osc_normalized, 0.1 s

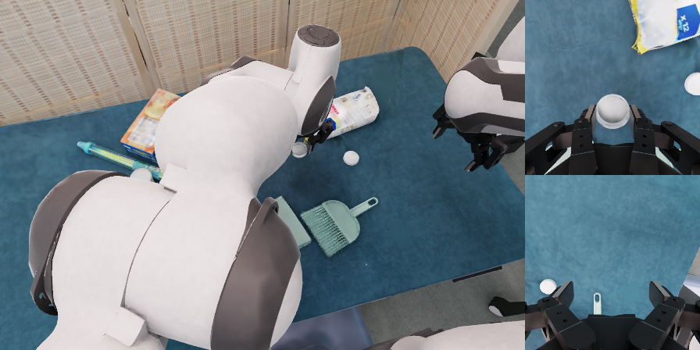R 356 -457 202, 0 0 -100, -98 -20 0, 85. L 525 -192 104, 0 1 -100, -23 -97 -1, 37. Camera 95 51 840, 46 -16 -87, -33 -95 0

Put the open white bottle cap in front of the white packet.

[0.000, 0.000, 0.000, 0.000, 0.000, 0.000, -1.00, 0.015, -0.089, -0.015, 0.000, 0.000, 0.000, 0.71]
